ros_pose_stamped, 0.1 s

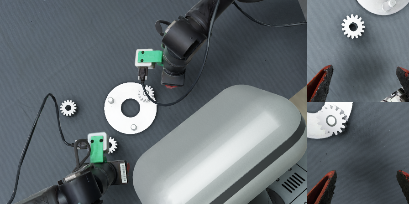R 323 -132 92, 4 6 -100, 70 -71 -1, 68. L 239 133 98, 10 -23 -97, -58 -81 13, 76. Camera 166 62 1037, 13 -11 -98, -64 -77 0
right_pose: {position: {x: 0.3227, y: -0.1315, z: 0.0924}, orientation: {x: -0.925, y: -0.378, z: -0.032, w: 0.018}}
right_gripper: {position: 0.0683}
left_pose: {position: {x: 0.2386, y: 0.1326, z: 0.0984}, orientation: {x: 0.947, y: -0.296, z: 0.084, w: 0.093}}
left_gripper: {position: 0.0764}

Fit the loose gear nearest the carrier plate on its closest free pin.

right_pose: {position: {x: 0.3173, y: -0.1979, z: 0.0972}, orientation: {x: -0.930, y: -0.367, z: -0.030, w: 0.014}}
right_gripper: {position: 0.0687}
left_pose: {position: {x: 0.2792, y: 0.1259, z: 0.0945}, orientation: {x: 0.931, y: -0.346, z: 0.096, w: 0.065}}
left_gripper: {position: 0.0701}
